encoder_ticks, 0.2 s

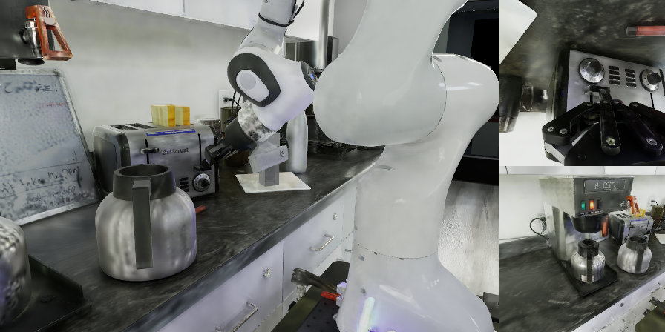R joints -32 -1 8 -149 132 154 -151, 490 -189 104, 79 -1 -61, 0 100 -1, 0. Camera -99 511 313, 54 -81 -23, -83 -55 0
1683,2036,2143,358,3547,3805,334,0

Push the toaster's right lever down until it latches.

1689,1999,2145,360,3469,3838,431,40
